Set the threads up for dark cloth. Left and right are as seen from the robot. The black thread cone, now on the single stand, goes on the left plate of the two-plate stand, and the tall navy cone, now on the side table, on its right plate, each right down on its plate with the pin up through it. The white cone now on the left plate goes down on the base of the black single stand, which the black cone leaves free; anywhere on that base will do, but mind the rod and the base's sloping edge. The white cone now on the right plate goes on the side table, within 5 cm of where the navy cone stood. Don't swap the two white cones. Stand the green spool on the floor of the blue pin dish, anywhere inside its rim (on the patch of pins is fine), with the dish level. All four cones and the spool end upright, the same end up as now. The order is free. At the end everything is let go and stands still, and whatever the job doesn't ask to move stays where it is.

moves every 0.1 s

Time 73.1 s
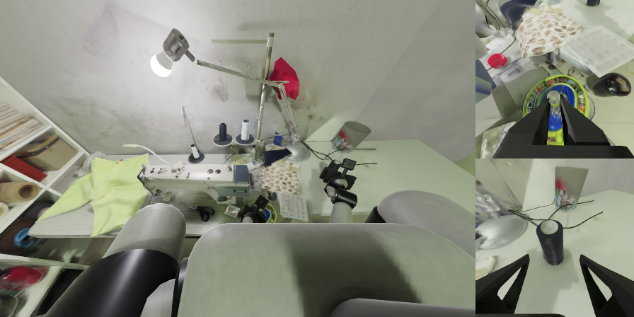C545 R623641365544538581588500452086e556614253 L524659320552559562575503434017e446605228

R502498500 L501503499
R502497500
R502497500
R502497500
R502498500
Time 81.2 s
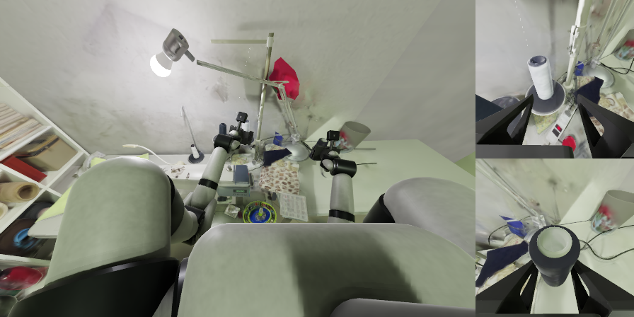C545 R601620387515542589599500483050e566610264 L507608405543540581588501452077e463600285

R493489506502497500490 L492497511502497500500
R494490505 L492498509501497500500
R495490505 L494496508502497500500
R495490506 L495496508502497500500
R495490506501498500490 L494498508
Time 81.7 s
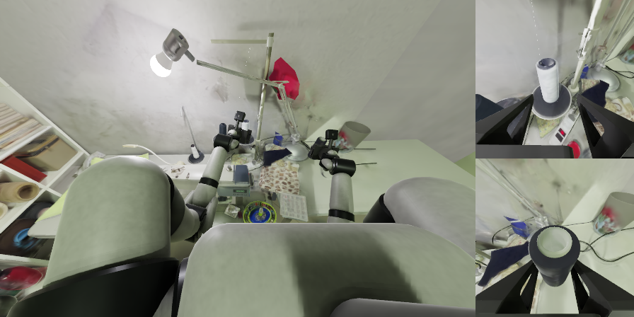C545 R599619388513542590599500485050e566610265 L504609409541539583589501455077e464599286

R496490505 L493497508501498500500
R497491504 L495496506
R497491504 L499496503
R497492504 L500497501
R497492504 L499497501
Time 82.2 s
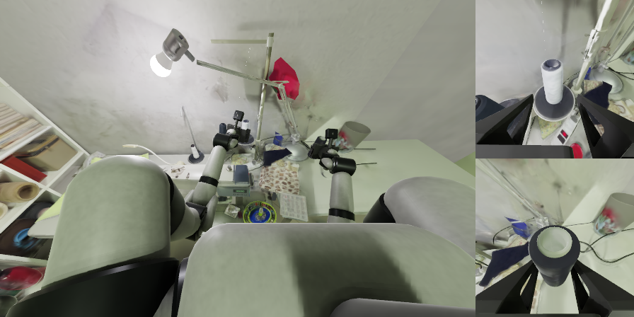C545 R598618388513542590599500486050e566610265 L503608410540538583590501456077e465599287

R497493503 L499497501
R499496502 L499498501
R499498501 L499498501
L500498501
L500498501
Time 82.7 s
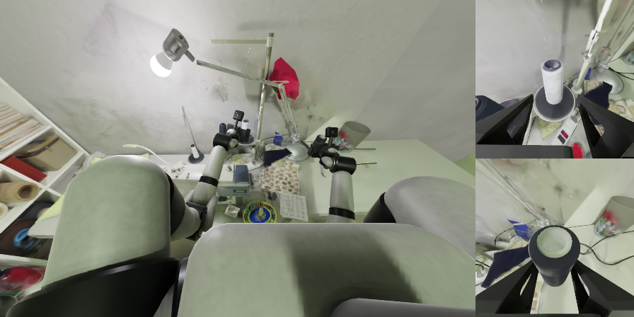C545 R598616389512541590599500486050e566610266 L503608410540538583590501456077e465599287

hold
hold
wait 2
L502503508
L505507516
L509509522
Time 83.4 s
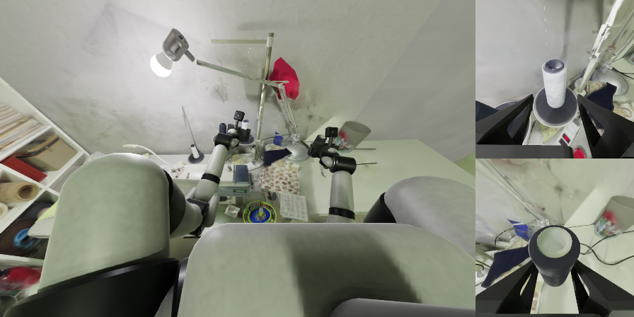C545 R598616389512541590599500486050e566610266 L503611415539538584590502457077e467597290

L511507524
L511505522
L510503519500500499500
L507499510500500499460
L504497503500501499460
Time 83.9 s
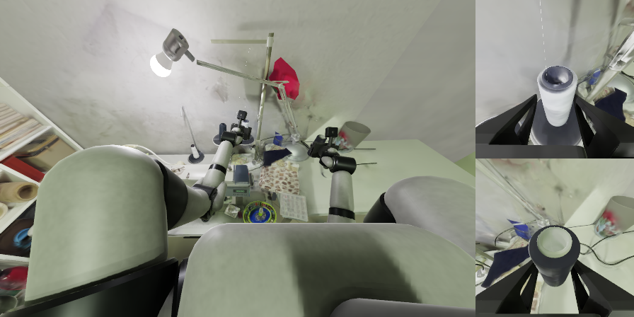C545 R598616389512541590599500486050e566610266 L507614423538539584591501458054e472590297

L501497500501501499460
L501498500500501500460
L501498499500501500460
L501499499500501500460
R492497501 L501486500
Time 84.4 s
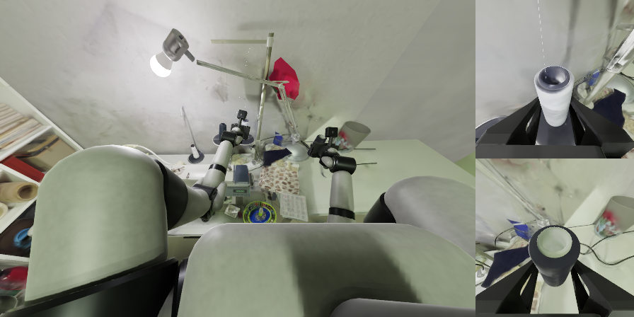C545 R597616389512541590599501487050e566610266 L507613423539538584591501458045e472590297

R484495502 L501473499
R479492503 L501461500
R480491503 L502458501
R480491503 L503460500
R476489504 L502461499
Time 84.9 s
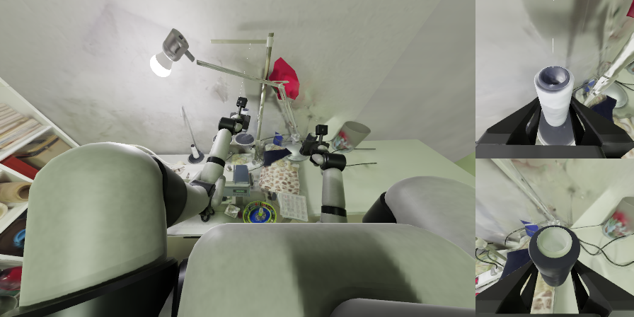C545 R586614391511542590599501488050e563610267 L506596423538538584591501458045e471588299

R473488504501501499490 L502461499
R476489504 L502467500
R477489504 L496476497500499500490
R473488504501501500490 L491484492
R476488504 L490490493
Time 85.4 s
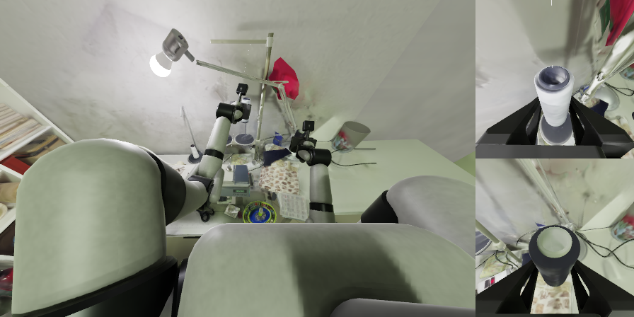C545 R570610393509541591599501490050e558610269 L506582422539537585591502458045e469586300

R480488504 L481500488499496500490
R480489504 L474506480498495500490
R474489505 L473506480498495500490
R479489505e478497506 L472508481498496500490
R482491503e475497505 L470507480498496500490
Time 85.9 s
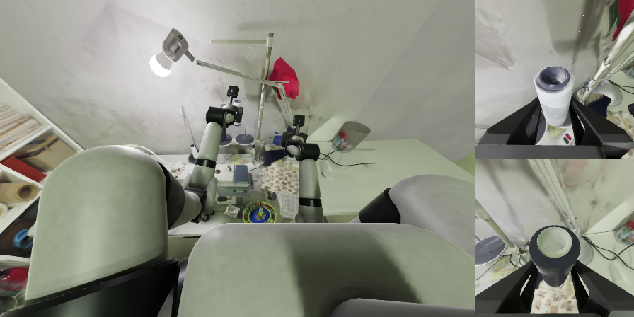C545 R560605395511539591599500488050e551609272 L494583413533538586593501464045e465592295

R474493504 L467507479498495500490
R483498502 L479506486499497500490
R488498501 L479506488499498500490
R484495502500502499490e479496502 L472505487499497500490
R475491504e473495503 L464504484500496500490
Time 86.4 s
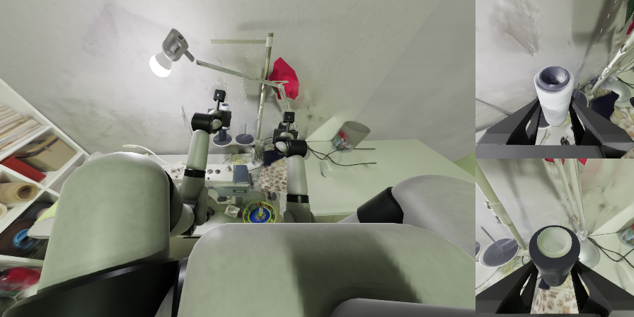C545 R549602396511539591599500489050e544607274 L480585406527538589596502471045e459597288

R483495502 L481506489
R488499501 L482508491
R490500501 L480505492499500499490
R487498501e480495500 L475502492
R490497501e479495499 L483504493500499500490
